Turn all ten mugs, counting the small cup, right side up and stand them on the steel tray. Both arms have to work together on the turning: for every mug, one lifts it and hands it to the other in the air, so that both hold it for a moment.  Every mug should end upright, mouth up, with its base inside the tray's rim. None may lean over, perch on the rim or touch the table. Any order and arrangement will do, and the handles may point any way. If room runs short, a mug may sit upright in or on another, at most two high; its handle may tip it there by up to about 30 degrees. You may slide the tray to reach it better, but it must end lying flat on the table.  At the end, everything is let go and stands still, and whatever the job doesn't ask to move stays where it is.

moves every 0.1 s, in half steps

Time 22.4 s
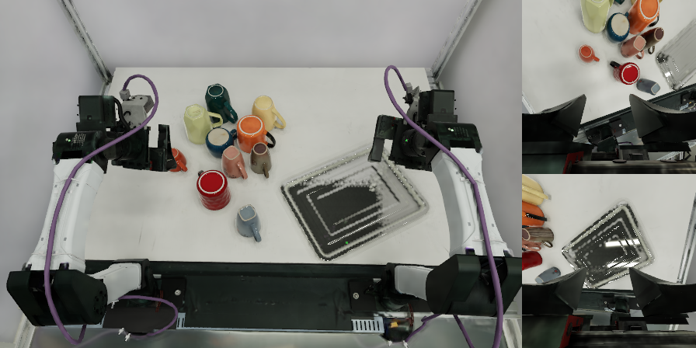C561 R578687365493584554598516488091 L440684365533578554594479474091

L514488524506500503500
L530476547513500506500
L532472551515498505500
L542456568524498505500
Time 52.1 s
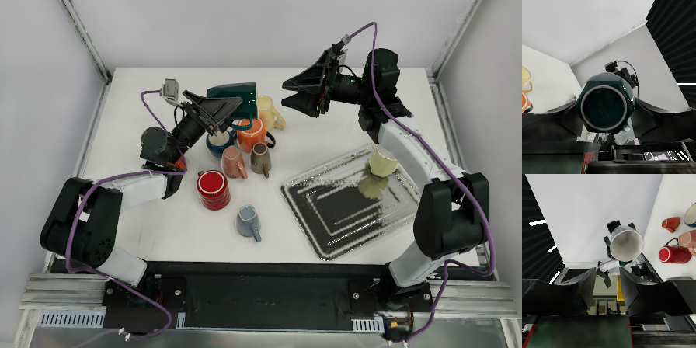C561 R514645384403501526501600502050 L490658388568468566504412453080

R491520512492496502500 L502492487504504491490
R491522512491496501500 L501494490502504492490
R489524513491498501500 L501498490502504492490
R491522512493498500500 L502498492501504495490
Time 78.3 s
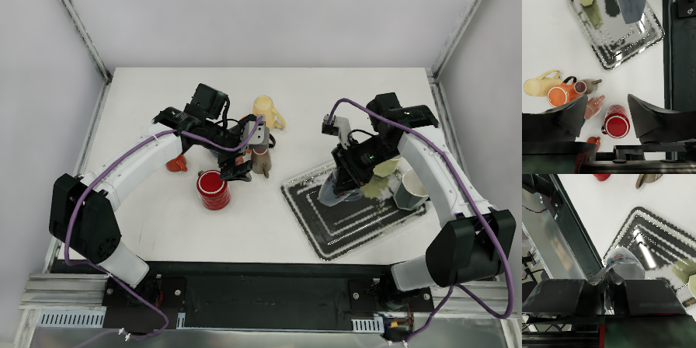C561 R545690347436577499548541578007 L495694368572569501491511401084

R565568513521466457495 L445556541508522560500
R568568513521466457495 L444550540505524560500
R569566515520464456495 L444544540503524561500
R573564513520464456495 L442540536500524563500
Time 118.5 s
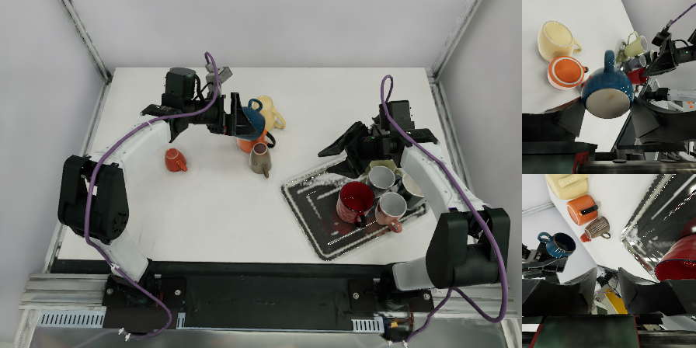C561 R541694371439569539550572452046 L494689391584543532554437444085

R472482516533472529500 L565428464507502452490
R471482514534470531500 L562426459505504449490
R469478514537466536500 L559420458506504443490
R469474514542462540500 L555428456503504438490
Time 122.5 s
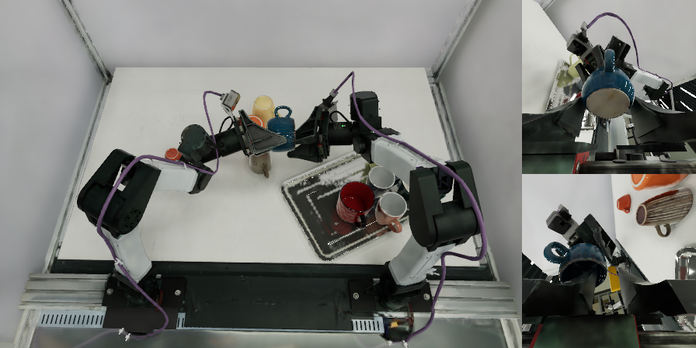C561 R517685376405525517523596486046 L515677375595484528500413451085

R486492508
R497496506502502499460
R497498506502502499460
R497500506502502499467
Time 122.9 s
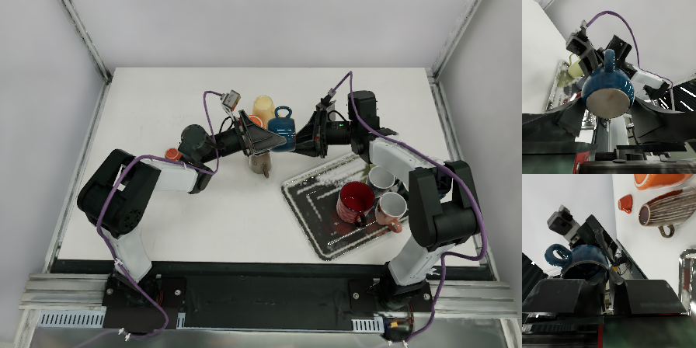C561 R516685376405525517522596485008 L515677374595484528500413451085

R497498506502502499493
R497498506503502498494
R497498506503502498494
R497500506 L500504500498500501514
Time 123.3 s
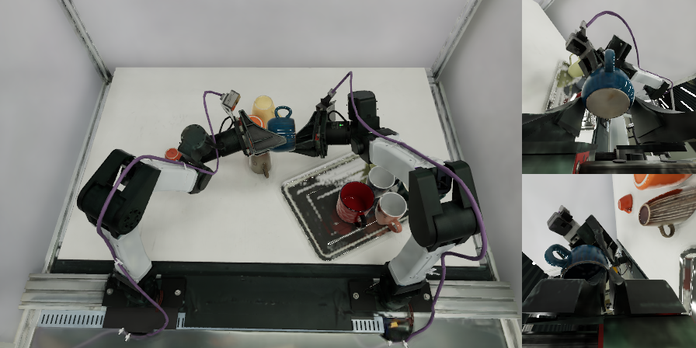C561 R516685376405525517522596485008 L515677374595484528500413451085

R499498505 L500504500498500501507
R499498505 L500504500498500501507
R498496504 L501504502
R499496503 L501504502
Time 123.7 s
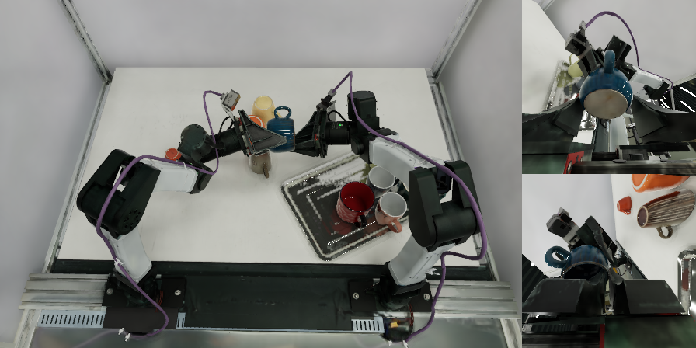C561 R516685376405526518523596485007 L515677374595484528500413451091

R499496503 L501504502
R498494501 L500504500
R511490498501498502495 L486500496500502500500
R525488495502496503495 L473498493
R539486496 L460498491
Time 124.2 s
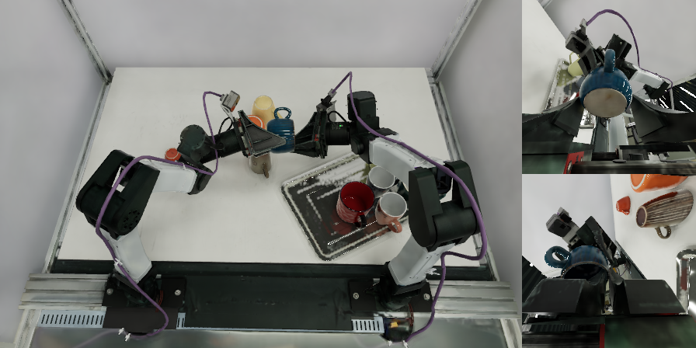C561 R517686376405526518524596485007 L514677374595485528500412452091

R548480495502496503495 L451496492502504499500
R554492485510488497495 L449506504502500511500
R552504467518478492495 L450522513499498522500
R533514453528470484495 L464532521496492533500
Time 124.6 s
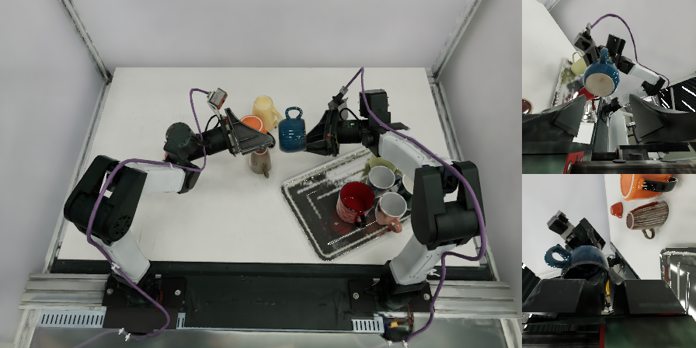C561 R524688378407532519530595491007 L506675375595487529503413451091

R513522444533464481495 L478546529494488541500
R501526439534462480495 L495556524490490546500
R499526443536462479495 L503556521492492549500
R499524443536460479495 L502552520493490548500
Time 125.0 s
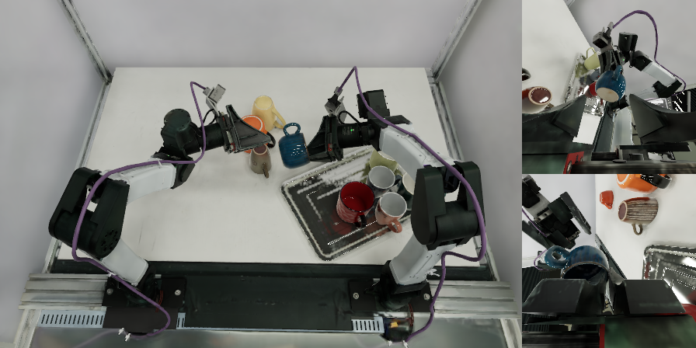C561 R526693371410541512542590513007 L504679377595505532520414453091

R502518443537460480495 L502552515496490549500
R504516444537458480495 L499554514496490549500
R507516445537458480495 L496554516494490550500
R507512445536458479495 L492558518494490550500
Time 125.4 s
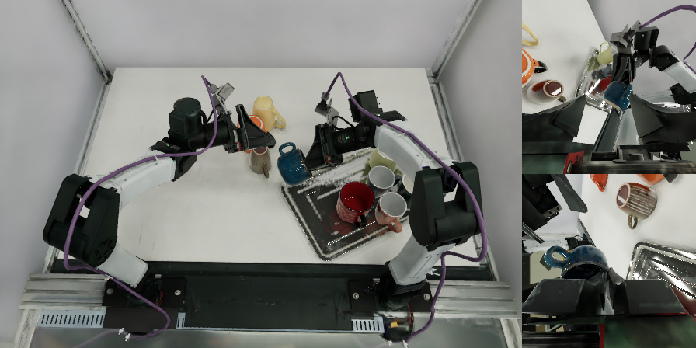C561 R526698366414551504549578538007 L505683378591524535538420455091

R508510447534458480495 L491560519494490550500
R511508447533458478495 L489558516495490551491
R514506448533460478495 L489556516495490551491
R516506449533460478495 L489554516495492551493
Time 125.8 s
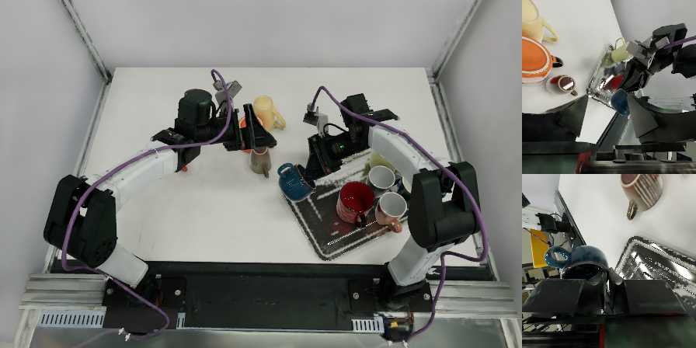C561 R528703361423563497549563560007 L505686380583541539555429457083

R519504449532460476495 L486558515495492551500
R522504447532460476495 L483562515494492552500
R525508448531460475495 L482562513494492552500
R528508449529460474495 L481558511494494552500
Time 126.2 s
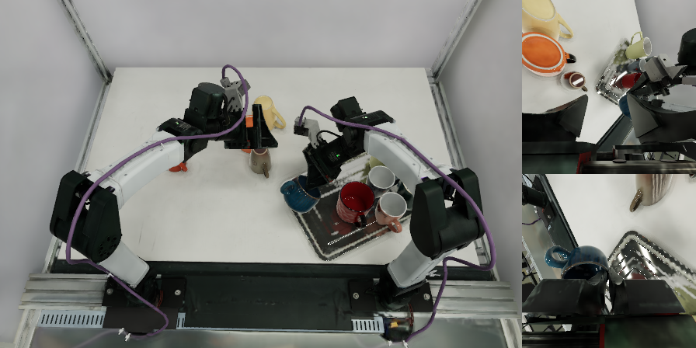C561 R530705357433574496543542580007 L504690381572556541570441459083

R530512448528460472495 L481554511494494552500
R533516446525462471495 L479552512494494552500
R534516448525462471495 L478552510493494551500
R536514451525462471495 L477552509493494551500
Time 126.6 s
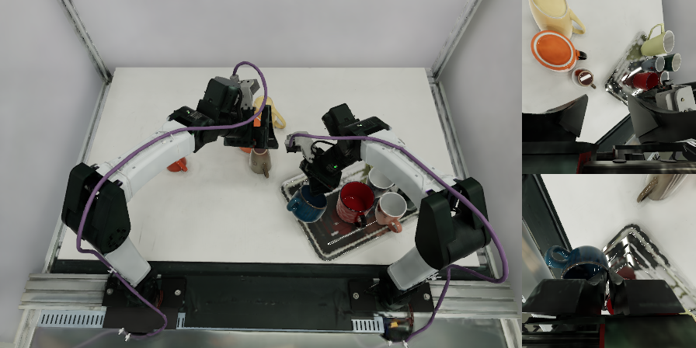C561 R533708353445584498530522593007 L503693383558569542581456461083

R535512456526462473495 L477550509492494553500
R532514460528462472495 L476548507492494553500
R532514463528462472495 L476544507492492553500
R531516466529462471495 L471546506492492553500
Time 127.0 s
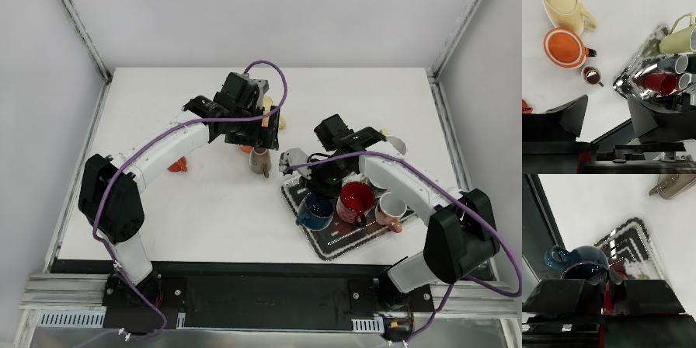C561 R536710350457590502513504599007 L503695384543580543589472464083

R529516471530464473495 L469546507492492553500
R529518471532464472495 L469548507492492553500
R527518475530466473495 L468550505494494552500
R522514482523476480495 L470544501493496543500
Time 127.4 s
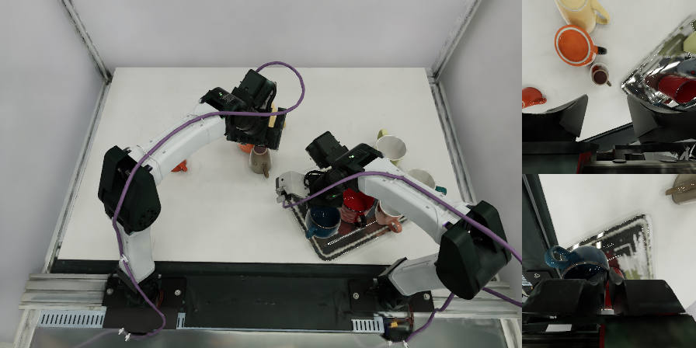C561 R539712346469595509493488599007 L502699386526587543594488467083

R520510486515484486495 L473540502494496534500
R517510490510490489495 L478536506496496525500
R514510485507492491495 L483534510498498520500
R511510480505490493495 L488536512498498517500
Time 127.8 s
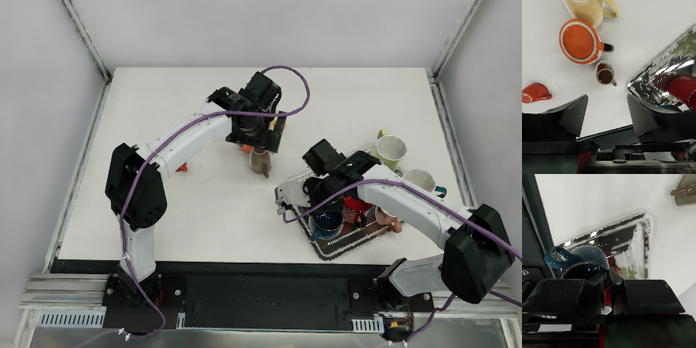C561 R540713346473596513486483597007 L500701386519589542595495469083

R512510477505492493495 L491538512497500515500
R511508480503494494495 L493534511499500514500
R511506484 L494530510498500513500
R512504488 L494524510500500512500
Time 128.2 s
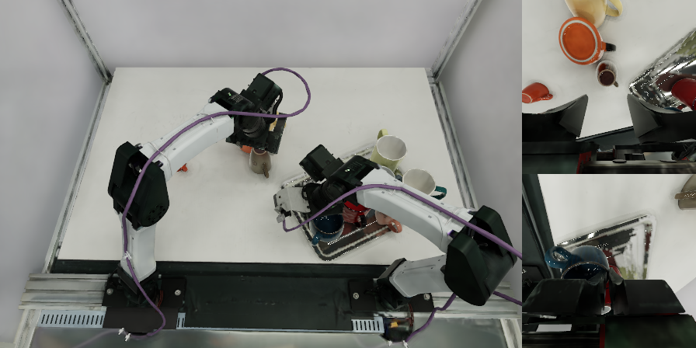C561 R540714344476596514482481596007 L499703386517589542595497469083

R512504488 L496522509499500510500
R511504487 L496522509499500510500
R511504487 L496522509499500510500
R509504488 L497520506499500510500
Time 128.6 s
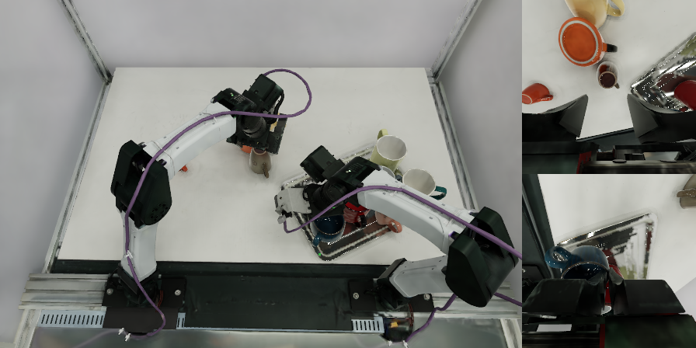C561 R541714344476596515482481596007 L499705387514590542595499470083

R507502491 L495510503500502507500
R504502495
R504502495 L496494498
R504502495 L498496497
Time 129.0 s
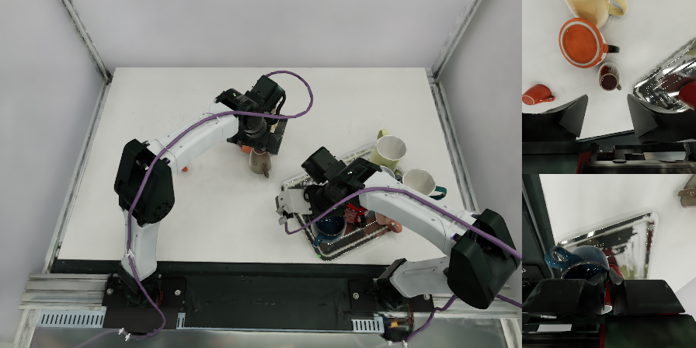C561 R541714344476596515482481596007 L499706388513590542595501469083

R502502496 L498498497
R502502496 L500498496
R502502496
hold
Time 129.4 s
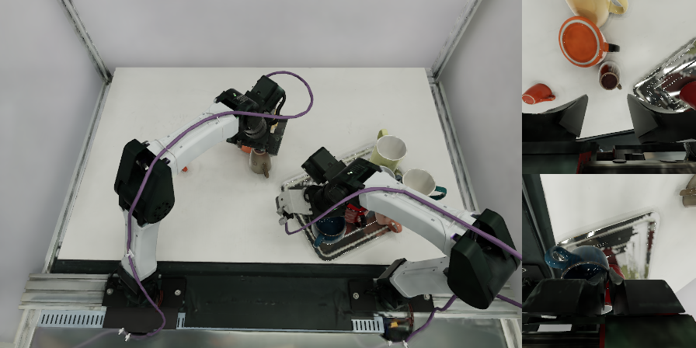C561 R541714343476596514482481596007 L499706388512590542595502469083

hold
hold
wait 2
R510506501500512507495 L505518504502492499500
R521514504500524512495 L511538507503486501500
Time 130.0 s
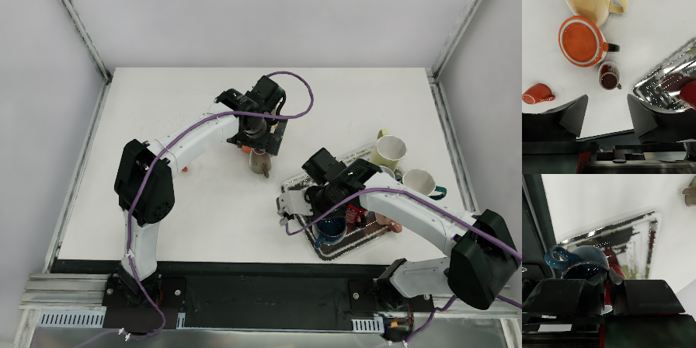C561 R542715342476596514483482597007 L499706387512590542595502469083

R528520504499528514495 L511558515502484499500
R525520511502528515495 L508578521501486497500
R512520516503518510495 L504596523497490499500
R505522516504510507495 L500600523497494499500
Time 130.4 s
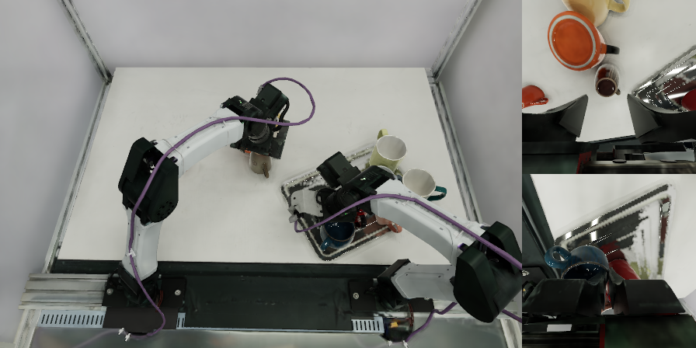C561 R548719342475596516494482598007 L501714388511590542596502472083

R495522515503504505495 L504590523
R491522512502502503495 L503582521
R489520513 L502568522
R489520513 L500562521
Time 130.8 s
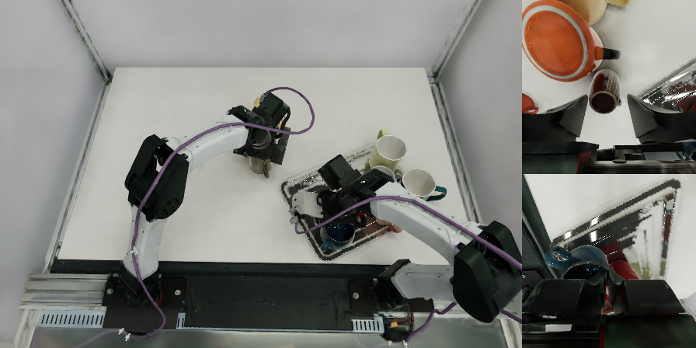C561 R549721342475595516495482598007 L502722390511590543596502472083

R490514511 L498542513
R492506510 L497526506
R492502510 L495520503497496499460
R490502511 L493520504497496499460
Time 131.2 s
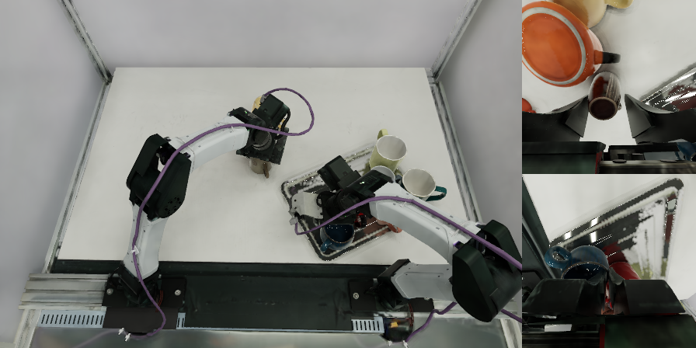C561 R549722342475595516495482598007 L502724391511589543596501472066

R492502510 L493520504497498499460
R492502510 L494520501497498499460
R492502510 L494522501497498499460
R492502510 L494522501497498499460
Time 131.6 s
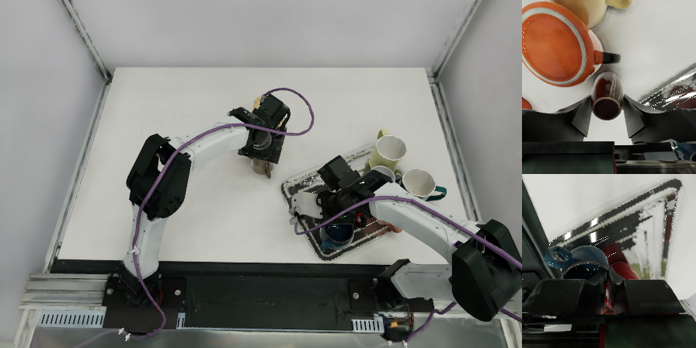C561 R548723342475595516495482598007 L502724391511589543596502472060

R492502507501502502514 L494520501
R494498506501502502514 L494520501
R496498505501502502512 L496520500
R498498504 L496520500
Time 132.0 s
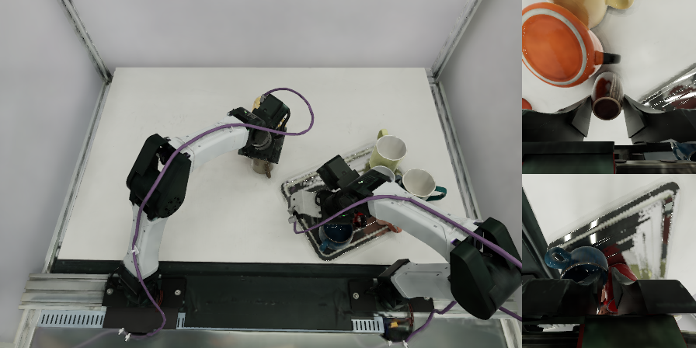C561 R548723343474595517496481598020 L502724391511589544596501472060

L496520500
L496520500
L495520499
R504464495 L493484495494498501490
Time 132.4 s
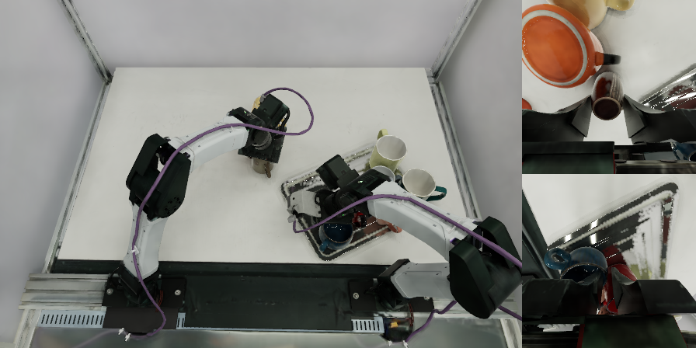C561 R547723343474595517496481598020 L502724391511589544596501473060

R508432490498500497500 L488448491495498503490
R496406498503496510523 L503430489494498485490
R486396504510490522523 L521414492497500467490
R478420506517486532517 L540408488502502448490
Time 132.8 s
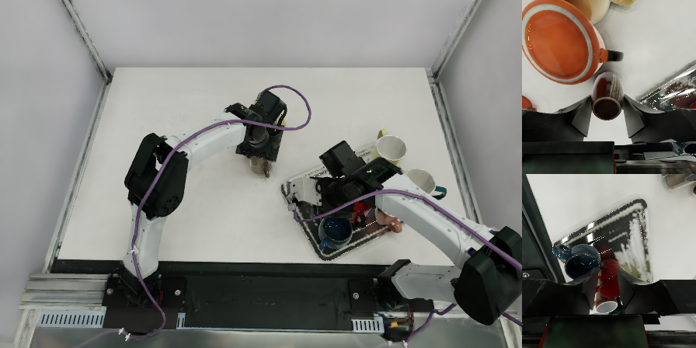C561 R545709346467592522498476597042 L501722390514591539596497474060

R471446510521482536500 L551398484506506439490
R466462513525478539500 L554394478509508432490
R458464520529476541500 L560396476511512428490
R458462520531474542500 L554400473509514428490
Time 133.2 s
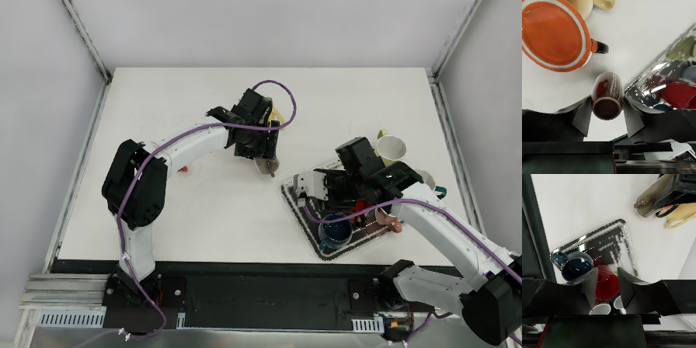C561 R541702348451583528498466594042 L503715386533586538593476473060

R455456522533474541500 L551398472509514428490
R455452522534474543500 L547390473510516427490
R457450521534472543500 L542382473512516426490
R458448520534472543500 L538376471512518426490
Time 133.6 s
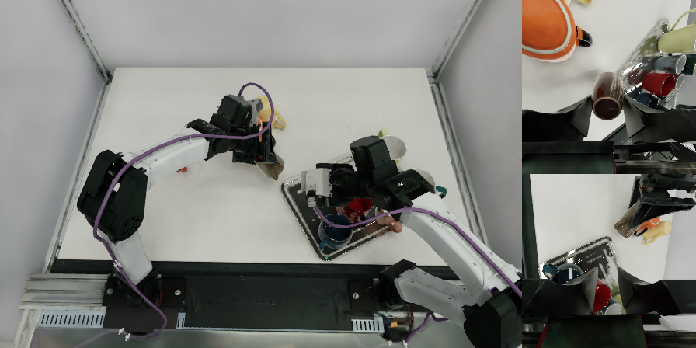C561 R536695352432565534499452588042 L505709380558573535581449471060

R457444518535472544500 L534370471512518426490
R456440516534472545500 L531366470512518426490
R458438515532474546500 L527364468512520426490
R460438519531474545500 L525362467512520426490
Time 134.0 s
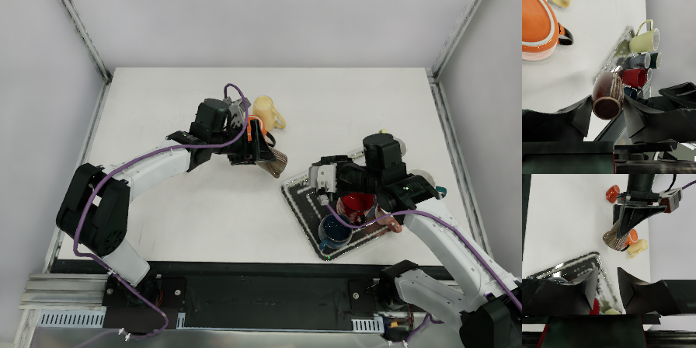C561 R532689356419547535502442582042 L505702377575557534566431470060

R462440518531472545500 L520360467515522426490
R465436516531472545500 L518360464515522426490
R469436514533472544500 L516358460516524428490
R471432510534470543500 L511360456516526428490
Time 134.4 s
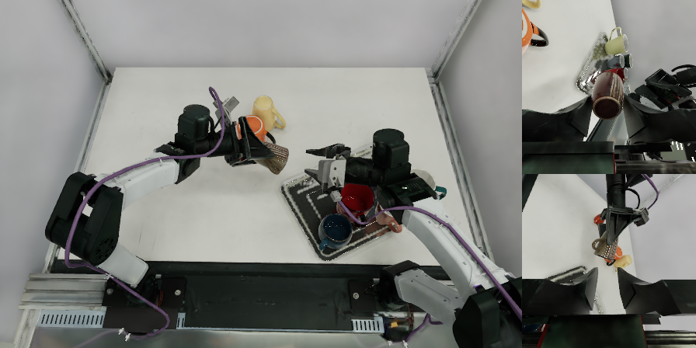C561 R527680360407522530508432573042 L506691373590531530540414470060

R474426506538470540500 L508360454517528430490
R479420503539468539500 L501364451518528432490
R481418499541468538500 L497368448517528434490
R485422497535472533500 L497376451514526441490
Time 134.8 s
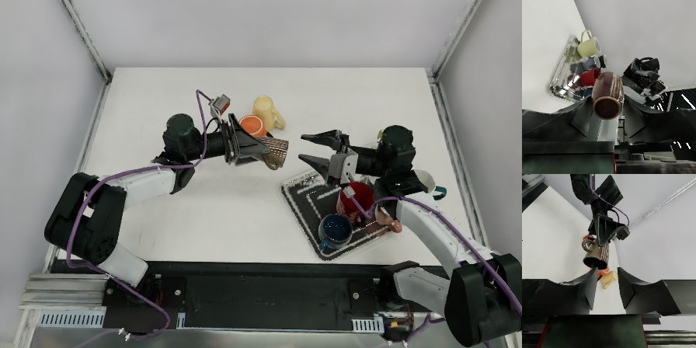C561 R524670364402500519512423563042 L505679368597504524512406468060

R484430496529476529500 L497390455508522447490
R490446492521484520500 L498412464507516461490
R497466490514492512500 L498432473510512473490
R502478487509498507500 L498448480511508484490
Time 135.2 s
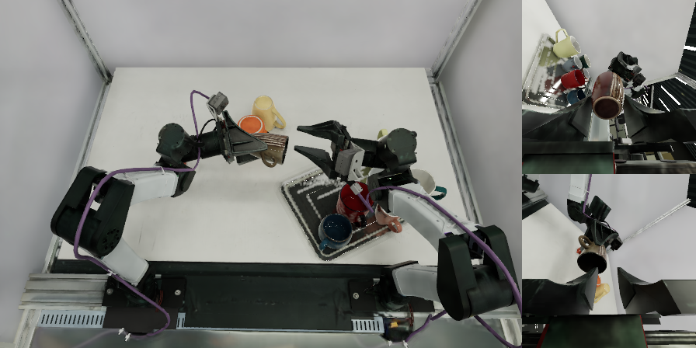C561 R521663363401489509514419556042 L505671365598488518494405468060

R504490491 L499464487510506489490
R504498495 L501472490508504493490
R505500497 L500476493508502493490
R503502498 L501480495507502496490
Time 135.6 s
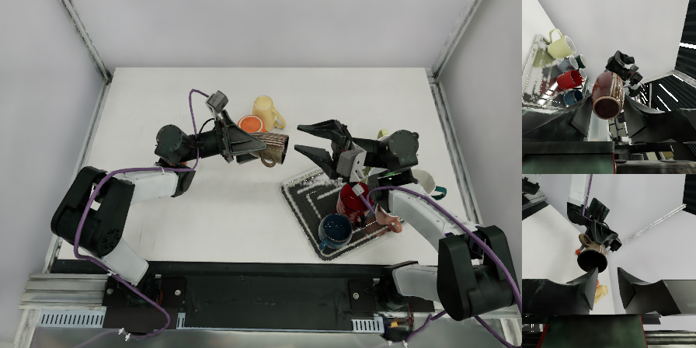C561 R521661363401488508514418555042 L505668364598485516491406467060

R504504500 L501484497507500496490
R504506502 L502488499
R503506505 L500490500
R501504506 L501492502
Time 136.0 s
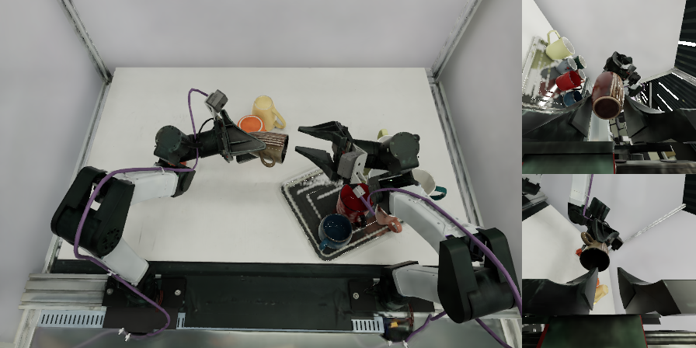C561 R522662362401488508515418555042 L505668364597484516490407465060

R500500504 L501492502
R500500504 L501494502
L501494502
L499494503
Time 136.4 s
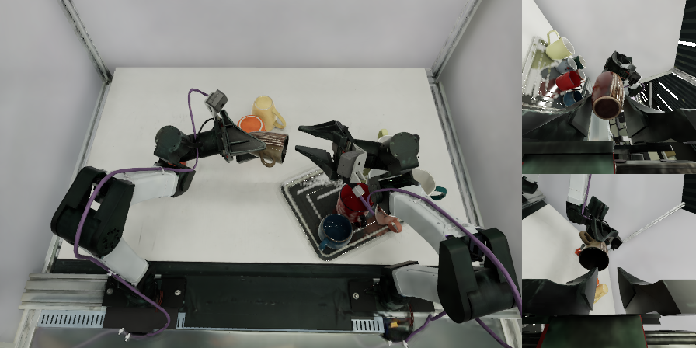C561 R522662363401488509516418555042 L505668364597484516490407465060

L499494503
L499494503
L501494502
L501494502
L499496503
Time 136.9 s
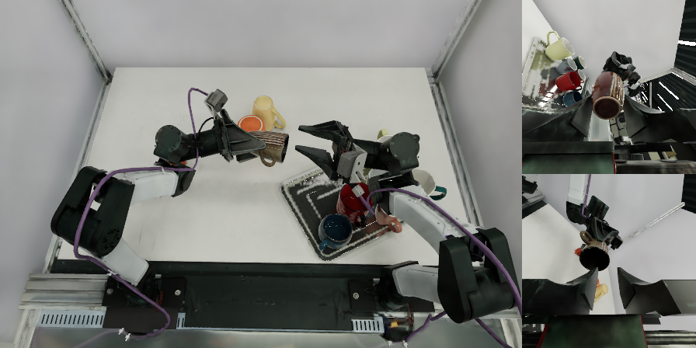C561 R522662363401488510516418555042 L505667364597484515490407464060

hold
hold
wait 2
R482496506499504498500
R468490512500510496500
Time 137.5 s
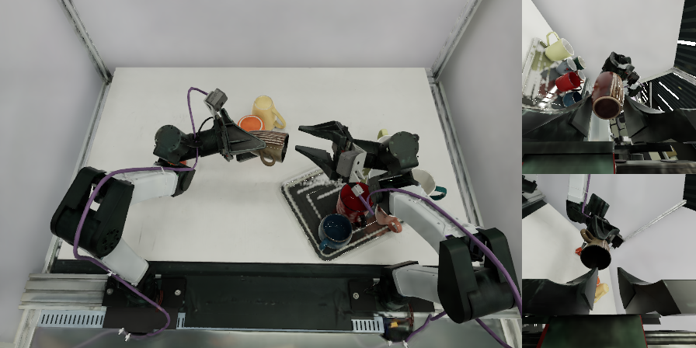C561 R521663363401488511516419557042 L505667364597483516490407464060

R448490521501510495500
R436486529507508496500
R441488530509506499500
R448496530506506499500
